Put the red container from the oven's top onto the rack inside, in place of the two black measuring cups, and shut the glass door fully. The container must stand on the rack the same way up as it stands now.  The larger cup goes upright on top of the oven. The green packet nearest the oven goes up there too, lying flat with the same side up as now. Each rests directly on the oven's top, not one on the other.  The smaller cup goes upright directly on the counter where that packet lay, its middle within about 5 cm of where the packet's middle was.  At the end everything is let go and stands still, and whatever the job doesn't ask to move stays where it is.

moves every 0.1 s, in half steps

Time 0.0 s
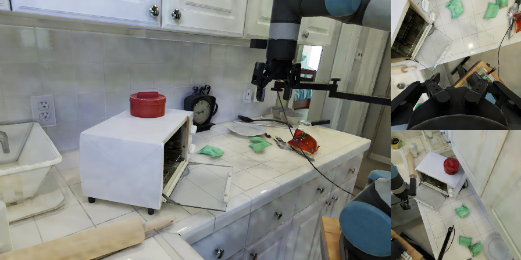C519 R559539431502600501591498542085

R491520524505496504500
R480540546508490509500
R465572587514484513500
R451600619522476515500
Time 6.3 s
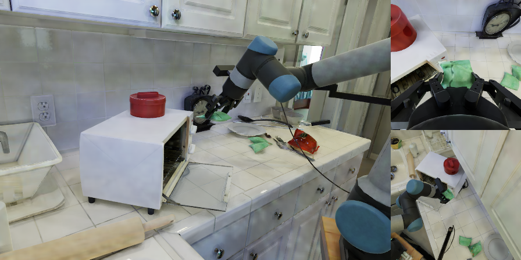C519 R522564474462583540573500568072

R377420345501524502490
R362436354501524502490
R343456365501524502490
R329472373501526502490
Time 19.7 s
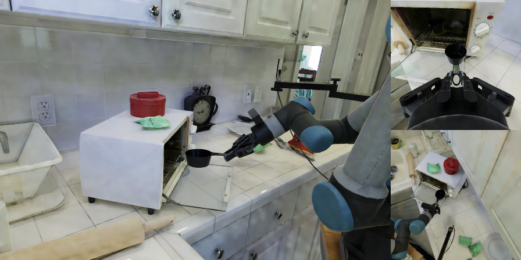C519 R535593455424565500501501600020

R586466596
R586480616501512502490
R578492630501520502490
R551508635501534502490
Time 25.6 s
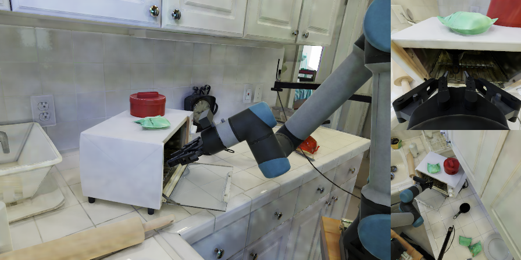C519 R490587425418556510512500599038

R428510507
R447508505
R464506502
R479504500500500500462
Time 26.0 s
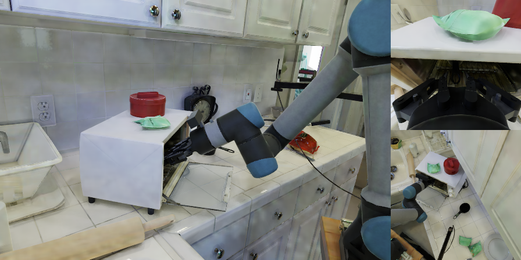C519 R482588426418556510512500599038

R490502499499500498462
R495502499499500498462
hold
R500502500500500500474
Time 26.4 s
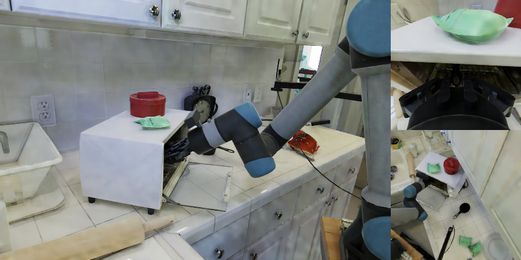C519 R480588426418556510512500599021

R502502499500500500479
R503500501500500500479
R503500501500500500479
R520486495500504500490
R538472490500508500490
R582460473500520500490
R623452456500532500490
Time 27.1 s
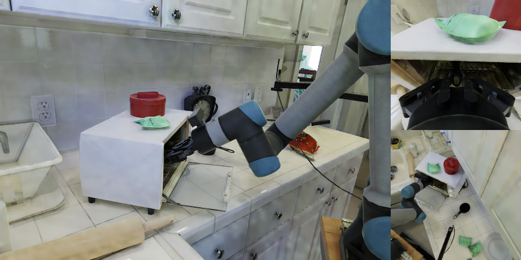C519 R483587425418556512514500599021

R659448443500542500490
R684446435501548502490
R697444429501552502490
R703442428501554502490
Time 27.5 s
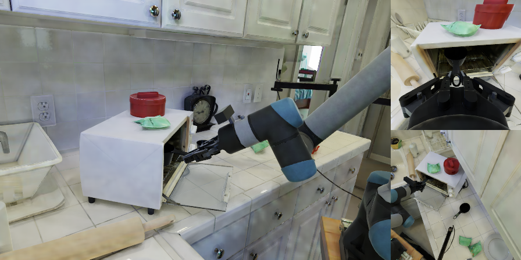C519 R502580418422557526531500595021

R680432432499546503490
R657420436499540503490
R604398444501524502490
R558378452501510502490
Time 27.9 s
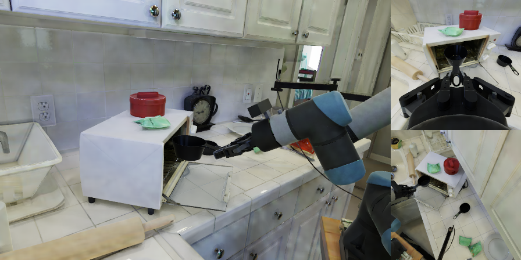C519 R524570409428556541549500587021

R500356461501494502490
R454336469501482502490
R414342476500474500490
R389352484500472500490
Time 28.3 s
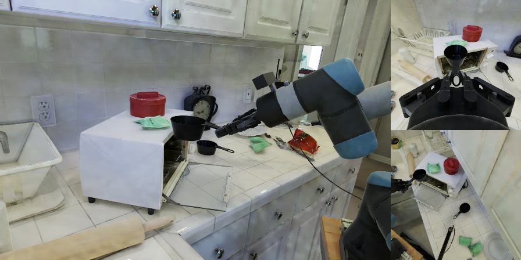C519 R520553405426556537545500589021

R362388493500472500490
R341420502501474502490
R321464514501478502490
R305500523501482502490
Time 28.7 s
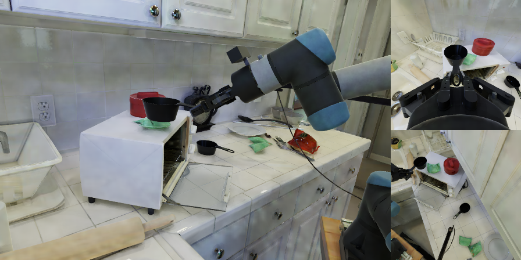C519 R505543405423556530536500593021

R315526524501486502490
R330540525500490500490
R372546519500494500490
R409548514
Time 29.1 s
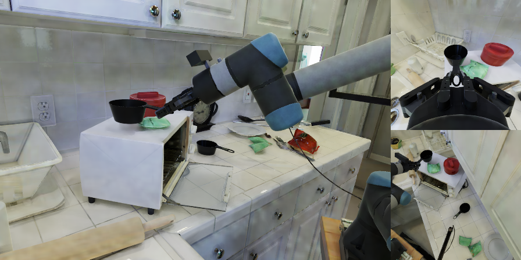C519 R482547408421556525530500595021

R444550507
R468550505
R482536501
R491524501
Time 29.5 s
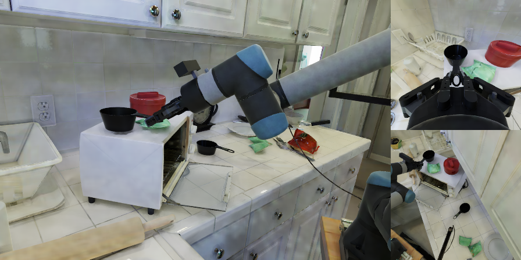C519 R477553409421556525530500595021

R496514500499498503517
R497506499499498503517
R499502498501498502517
R500500500500500500517
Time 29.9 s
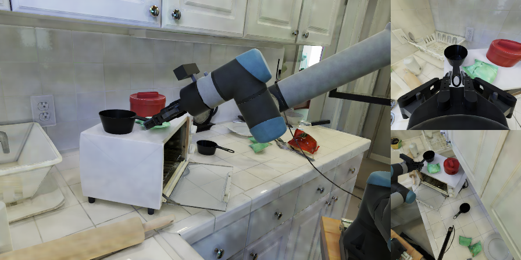C519 R476554408421556524529500596031

R500500500500500500513
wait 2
R514478496
R530458492
R536438507501506502507
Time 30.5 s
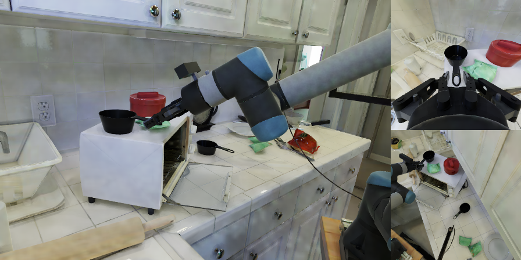C519 R478553408421556524529500596038

R538426522501512506507
R519426572505530513526
R498428617509546520526
R479436658513560527535
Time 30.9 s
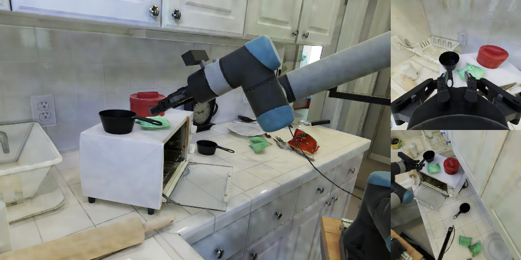C519 R480545415422552533539500592051

R466442684518570531533
R458458698522578534528
R454472700525580534520
R458486682525576532510
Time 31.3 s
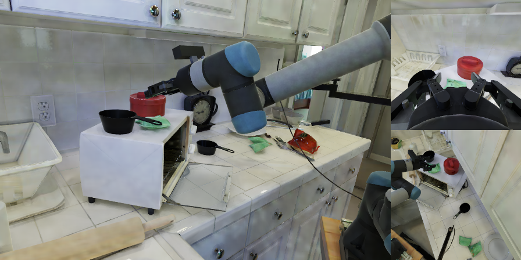C519 R476540435428541557562499579078

R462496661525568527507
R473500613518550519500
R482502573511532512500
R491500540507518508500
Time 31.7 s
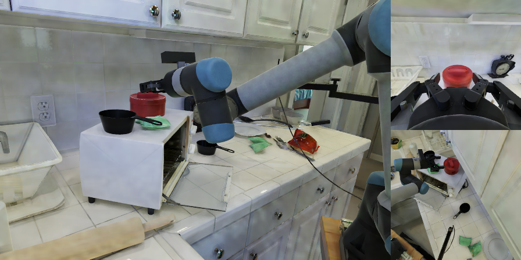C519 R472540453443527577581500559085

R495500519504510502500
R496498509
R499498505
hold
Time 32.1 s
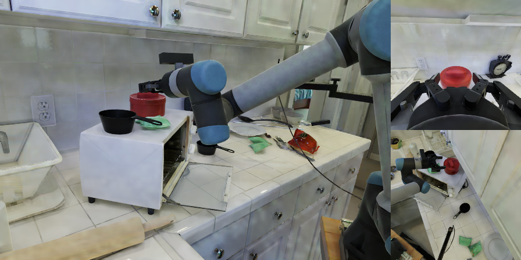C519 R471540455445526580582500557085

hold
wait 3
R485510518
R471522538500504500500
R461528553
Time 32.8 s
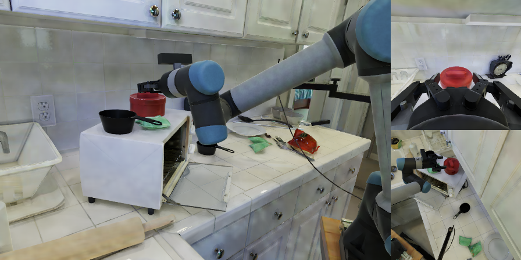C519 R470541457446526580583500556085

R457532565
R457528565
R460524563
R472516547
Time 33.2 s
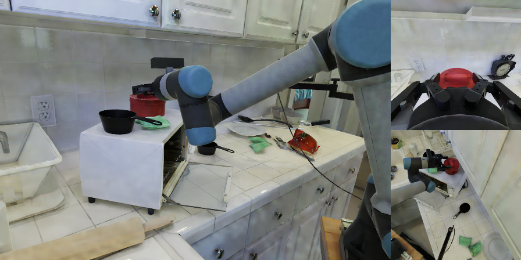C519 R464544464447526581583500555085

R482510533
R490506519500502500460
R495504512500502500460
R500504507500502500460
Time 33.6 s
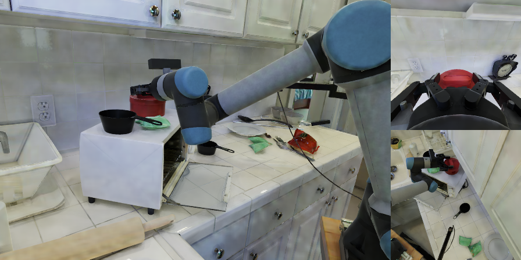C519 R463545466447526581584500555079

R500502504
R500502504500502500460
R502502503500500500460
R501502502500500500460
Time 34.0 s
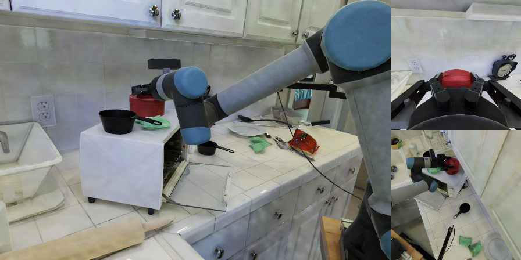C519 R463545467448526581584500554071

R501502502500500500460
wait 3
R503482498
R507460496
R540448486500488500490
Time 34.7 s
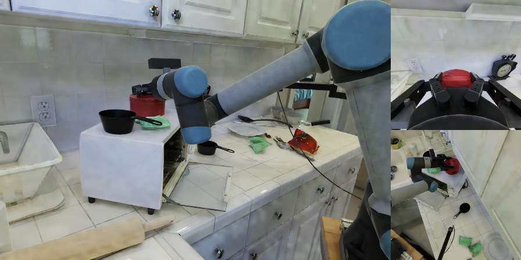C519 R463544467448526581584500554071

R574438473500480500490
R622436459500468500490
R660438444501458502490
R681452434501450502490
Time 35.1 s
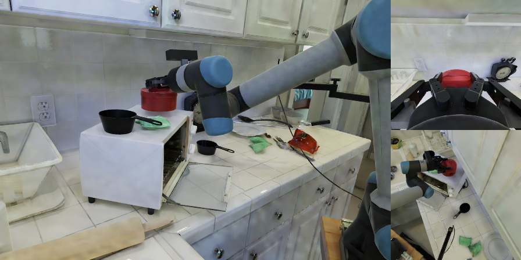C519 R475537463439527574577500564071

R691466426501446502490
R689498416501442502490
R684526407501438502490
R663568398501436502490
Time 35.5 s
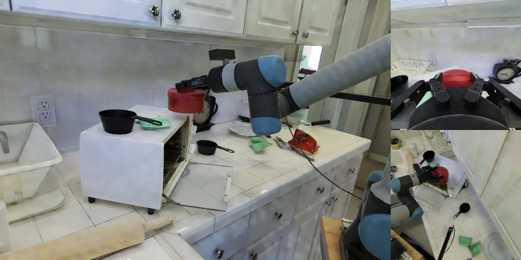C519 R495536456425527560563500578071

R641600393501434502490
R597630393502438503490
R561648398502440503490
R501656409502448503490
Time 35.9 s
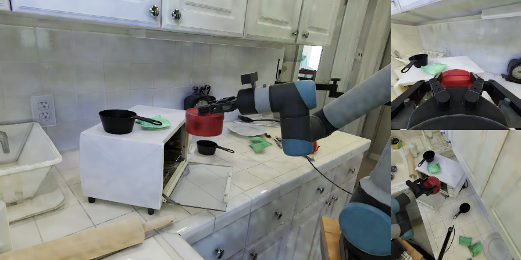C519 R510552443410527536537500593071

R452662421501454502490
R407636448501466502490
R376612470501476502490
R361582491501484502490
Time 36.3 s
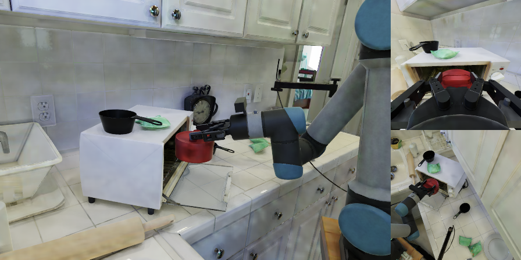C519 R504568436406526522523500597071

R352558508501492502490
R362542513
R376530517
R391524515
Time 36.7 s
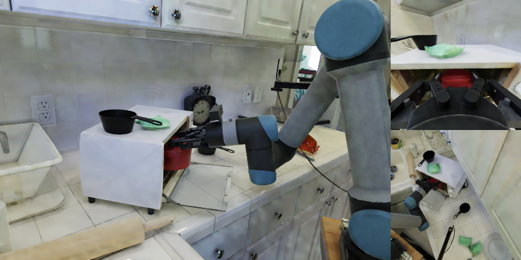C519 R487575438405526519520500598071

R406518513
R424514512
R439512510
R457506506
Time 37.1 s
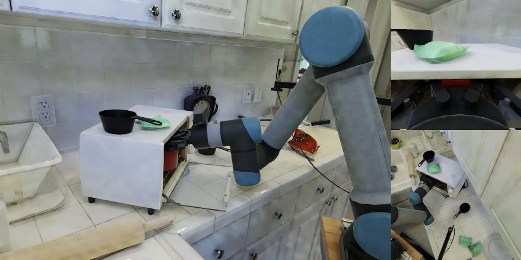C519 R476578439405526519520500598071

R471502503
R484500500500498500514
R490500499500498500513
R495500499500498500513
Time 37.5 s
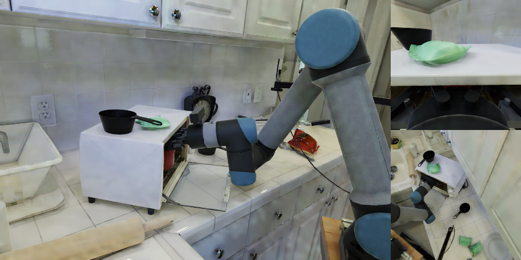C519 R474578440405526519519500598072

R497500499500500500513
R497500499500500500512
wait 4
R528490496
R554484489
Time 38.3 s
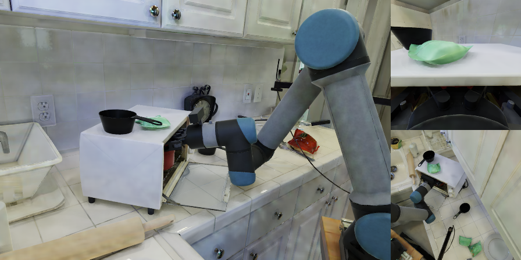C519 R474578440405526519519500598084

R585476483
R606470480
R631476486500492493483
R646484492499484487483
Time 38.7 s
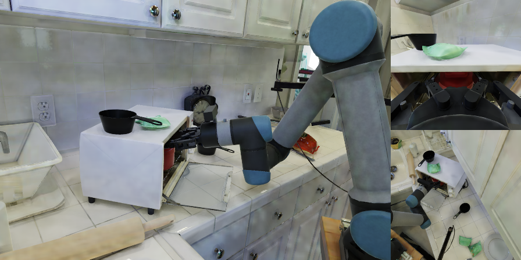C519 R485576438405527518518500598084

R659498503498472476460
R668510511496464470460
R661518515498464469460
R651522517497464471460
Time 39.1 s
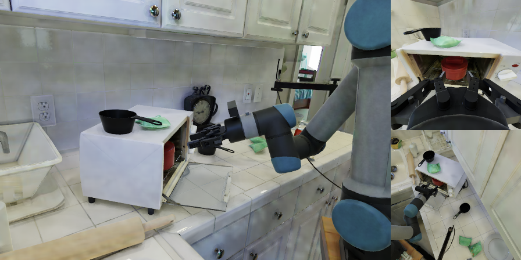C519 R504577439408539505506499600050

R637530517498468476461
R627536519499472478472
R619544521501474481473
R614552524500476484480
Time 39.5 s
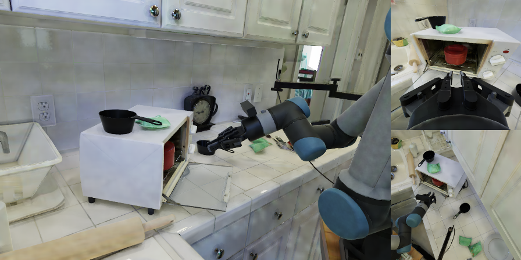C519 R520581442413548494493500600018

R616566528501478486484
R619578533501478486486
R627596540501480486490
R633610545502480487491
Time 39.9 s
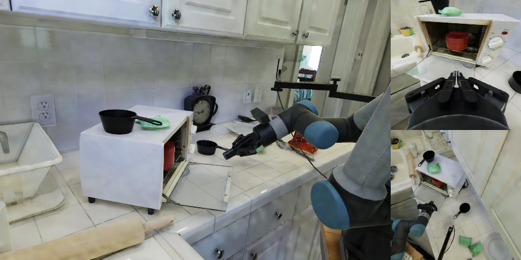C519 R534591447417555486484500599004

R626610545503482489500
R616606544502484492500
R583576531501488495500
R553550520501492497500
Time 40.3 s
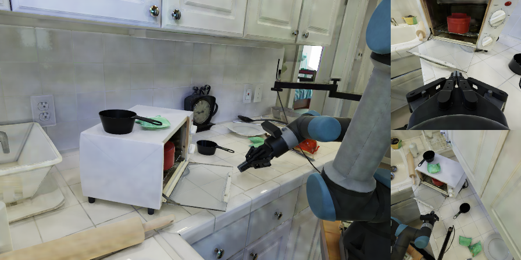C519 R548603452421558481477500597001

R529528511
R516514507
R507506505
R504502502
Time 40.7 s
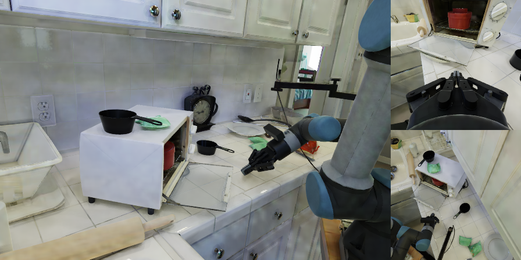C519 R550606453421558480476500597001

hold
hold
hold
hold
R481508504
